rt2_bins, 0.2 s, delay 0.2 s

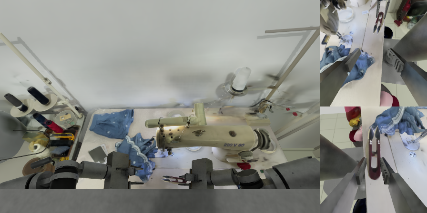R 223 -65 80, 9 66 -75, 99 -13 1, 24. L 232 111 131, 7 -68 -73, -99 -10 -1, 51. Base. Camera 80 -2 823, 60 4 -80, 1 -100 -4

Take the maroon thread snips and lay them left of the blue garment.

0 130 133 131 129 127 129 255 131 113 123 131 128 112 91 128 128 128
